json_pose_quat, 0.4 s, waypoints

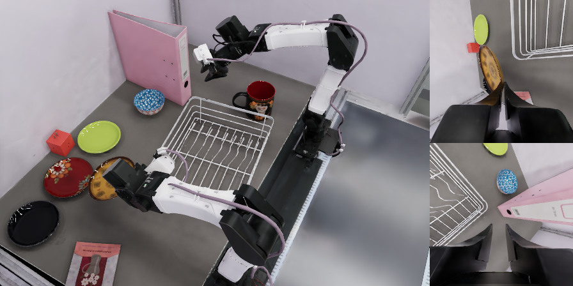R 402 -226 196, 66 45 -61, 75 -50 44, 32. L 366 254 165, 56 -50 -66, -77 -1 -64, 6. Camera -107 614 1031, 31 -55 -78, -87 -49 0
{"right": {"position": [0.402, -0.226, 0.196], "rotation": [0.004, -0.745, -0.499, -0.443], "gripper": 0.032}, "left": {"position": [0.366, 0.254, 0.165], "rotation": [0.059, -0.583, 0.700, -0.407], "gripper": 0.006}}

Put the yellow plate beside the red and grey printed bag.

{"right": {"rotation": [0.004, -0.745, -0.500, -0.442]}, "left": {"position": [0.406, 0.316, 0.076], "rotation": [0.153, -0.502, 0.732, -0.434], "gripper": 0.000}}
